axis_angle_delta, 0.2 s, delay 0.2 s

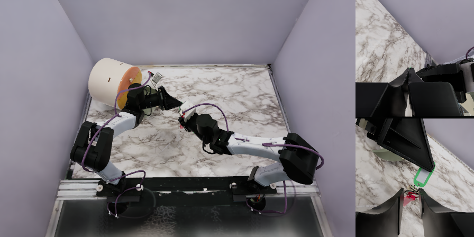R 278 14 197, 78 59 -22, 63 -73 28, 29. L 321 32 238, 29 -96 -2, -66 -21 72, 2. Camera -173 44 954, 50 -1 -87, -2 -100 0

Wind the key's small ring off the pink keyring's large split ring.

right position: -0.1 0.0 0.3; rotation: 0.83 -0.55 0.00 0.8; gripper: 1.9
left position: 0.3 0.0 0.3; rotation: -0.17 -0.66 0.73 1.2; gripper: 0.0
